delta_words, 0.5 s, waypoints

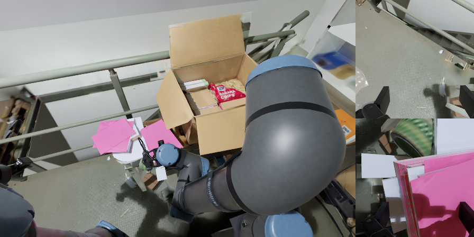R -74 793 360, -14 91 40, -29 -42 86, 88. L -631 651 216, -30 89 35, 64 -9 77, 88. Camera 842, 0 80 60, 100 0 0

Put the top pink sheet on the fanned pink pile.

R right 14 near 28 tipaway 0 close 1 L right 0 tipaway 0
